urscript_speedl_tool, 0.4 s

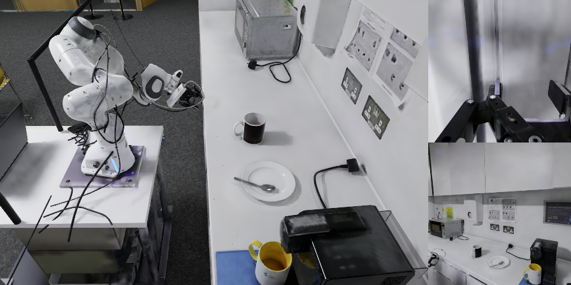R -74 913 1359, 78 62 4, -62 78 -3, 60. Camera 819, 0 66 75, 100 0 0

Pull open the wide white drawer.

speedl(in_tool([0.001, 0.034, -0.054, -0.40, 0.00, 0.02]), a=5)
rq_move(80)
